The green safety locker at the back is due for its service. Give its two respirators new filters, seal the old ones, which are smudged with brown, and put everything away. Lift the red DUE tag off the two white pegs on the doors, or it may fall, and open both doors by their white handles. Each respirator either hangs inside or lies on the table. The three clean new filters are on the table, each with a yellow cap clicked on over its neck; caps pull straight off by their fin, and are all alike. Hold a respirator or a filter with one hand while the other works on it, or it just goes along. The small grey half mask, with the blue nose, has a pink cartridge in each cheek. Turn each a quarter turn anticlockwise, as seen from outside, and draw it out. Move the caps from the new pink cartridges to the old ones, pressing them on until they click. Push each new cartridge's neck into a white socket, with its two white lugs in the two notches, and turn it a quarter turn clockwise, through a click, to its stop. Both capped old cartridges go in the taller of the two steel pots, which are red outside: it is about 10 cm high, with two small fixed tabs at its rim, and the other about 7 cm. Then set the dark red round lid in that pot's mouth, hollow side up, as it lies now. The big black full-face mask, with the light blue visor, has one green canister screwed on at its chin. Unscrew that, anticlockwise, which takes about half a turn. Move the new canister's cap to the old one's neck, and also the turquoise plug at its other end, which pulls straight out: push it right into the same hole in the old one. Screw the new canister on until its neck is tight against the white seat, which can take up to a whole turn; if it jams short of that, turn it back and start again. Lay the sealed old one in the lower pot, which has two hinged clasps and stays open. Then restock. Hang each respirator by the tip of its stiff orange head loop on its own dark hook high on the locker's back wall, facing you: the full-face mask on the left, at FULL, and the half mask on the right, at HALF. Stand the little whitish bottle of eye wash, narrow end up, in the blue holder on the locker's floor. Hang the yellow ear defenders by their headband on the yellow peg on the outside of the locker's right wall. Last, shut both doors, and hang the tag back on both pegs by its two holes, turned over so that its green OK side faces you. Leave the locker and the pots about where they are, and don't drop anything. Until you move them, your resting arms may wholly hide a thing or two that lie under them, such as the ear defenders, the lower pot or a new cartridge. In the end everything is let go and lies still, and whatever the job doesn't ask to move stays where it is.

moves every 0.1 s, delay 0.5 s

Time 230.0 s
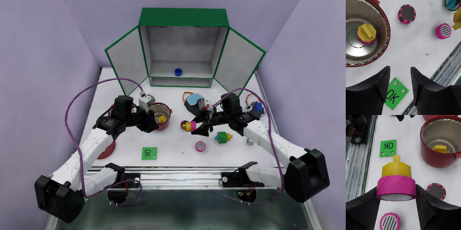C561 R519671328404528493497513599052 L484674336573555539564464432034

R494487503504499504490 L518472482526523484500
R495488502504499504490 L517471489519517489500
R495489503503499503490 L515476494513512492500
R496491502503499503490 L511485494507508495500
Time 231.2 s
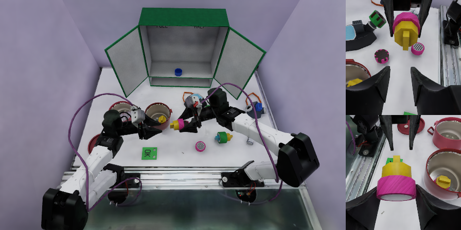C561 R506665328404520481482507598052 L490664328598507519520491402034

R501502500 L500503498
R501502500 L500505499
R500502500 L500505500
R500502500 L500504500
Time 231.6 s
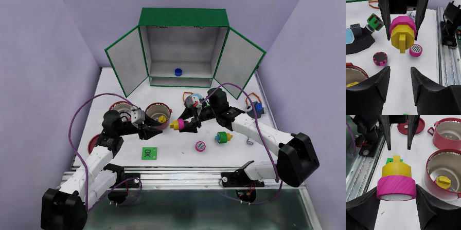C561 R506665328404520481482507598052 L491662326598505517517493402034

R501502500 L500502500
L500502501
hold
hold
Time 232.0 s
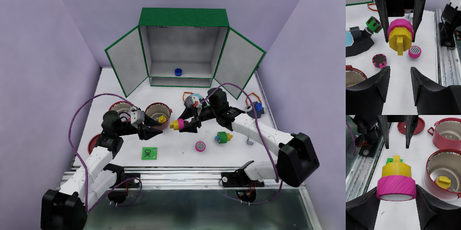C561 R506665328404520481482507598052 L491662326599504516516493402034

hold
L501500502
L502499502
L506498503500500501500
L508496505
L512495507
L513492509
L515489511504498500500
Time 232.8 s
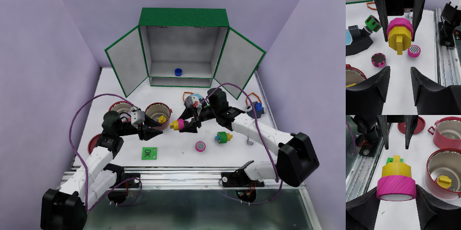C561 R506665328404520481482508598052 L491662326599504516516493402034

L514487512505497500500
L511486512505497499500
L509486511506497499500
L509486511506497498500
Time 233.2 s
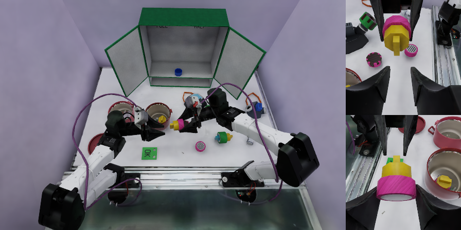C561 R506665328404520481482508598052 L494665325599506513514489402034

L510485511506497498500
L507485510506497498500
L506484510505497498500
L505484510505497497500
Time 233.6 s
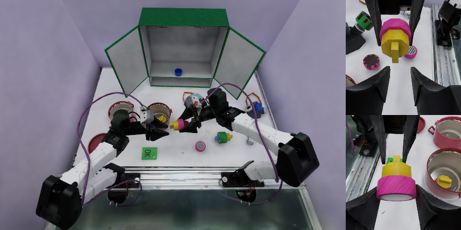C561 R506665328404520481482508598052 L499666325599508512513488402034

L505484509505498497500
L504484508505498498500
L502484508505498498500
L502484507505498498500
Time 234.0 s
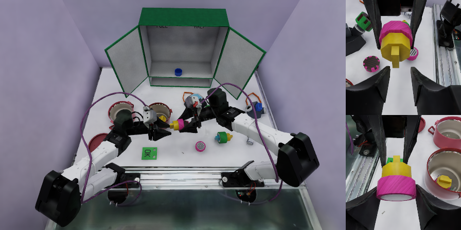C561 R506665328404520481482508598052 L501666326599508513514489402034

L501485507504498498500
L501486506504499498500
L501487505504499498500
L500492503503499499500
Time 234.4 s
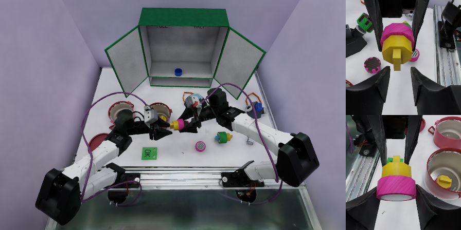C561 R506665328404520481482508598052 L502666327599508514515489402034

L500496502
L500498501
hold
hold
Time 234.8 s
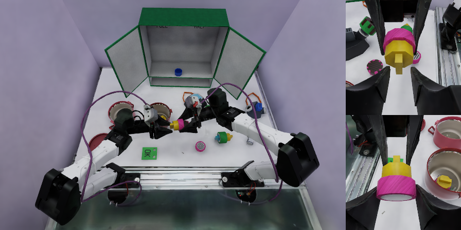C561 R506665328404520481482508598052 L502664328599507515515491402034

hold
L500500499500500500465
L500500499500500500465
L500500500500500500478
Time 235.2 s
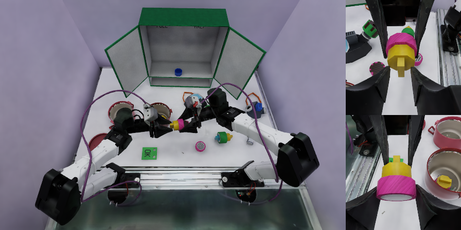C561 R506665328404520481482508598052 L502662328599506516516493402034

L500501499500501500491
L500501500500501500491
L500501499500501500491
hold
